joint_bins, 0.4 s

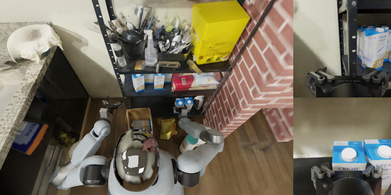R joints -22 49 -59 59 83 18 19, 674 -337 155, 89 -1 -45, 0 -100 0, 88. L joints 66 -42 -18 -133 -57 31 -35, 536 208 524, 96 -14 -26, -15 -99 -1, 102. Camera -103 -37 1483, 54 1 -84, -1 -100 -2

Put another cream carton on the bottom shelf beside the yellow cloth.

131 95 126 186 123 122 157 223 128 128 128 128 128 128 128 255
